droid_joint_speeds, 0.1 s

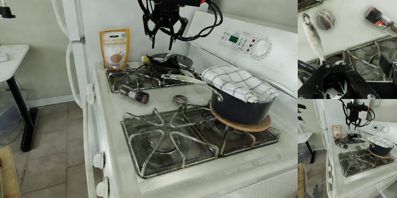R joints 7 11 -3 -97 7 110 -49, 630 69 202, 3 9 -100, -78 63 3, 52. Camera 229 -367 366, 54 65 -54, 79 -61 5

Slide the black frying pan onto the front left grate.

[-0.11, 0.35, -0.01, 0.36, -0.01, 0.00, -0.39, 0.40]
